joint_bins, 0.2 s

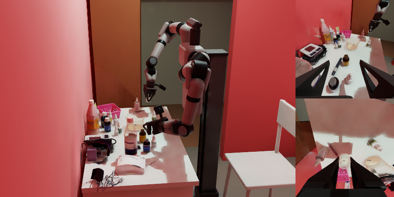R joints -75 75 -107 -123 -76 -28 -33, 236 -211 111, 14 2 -99, -19 98 0, 29. L joints 34 123 -22 -119 56 -68 -23, 265 260 143, 49 -84 -23, -86 -51 0, 84. Camera 425 1803 857, -9 -94 -34, -100 9 0

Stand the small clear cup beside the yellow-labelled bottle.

129 116 131 125 135 129 116 55 128 128 128 128 128 128 128 240
